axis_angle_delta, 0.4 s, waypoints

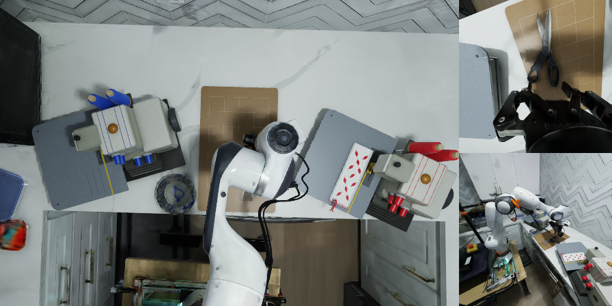R 592 -165 79, -2 2 -100, 25 97 1, 77. Camera 536 -60 1147, 3 0 -100, 7 -100 0

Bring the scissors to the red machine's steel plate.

position: -0.1 1.1 -4.2; rotation: -0.35 -0.58 -0.73 2.3; gripper: 7.8
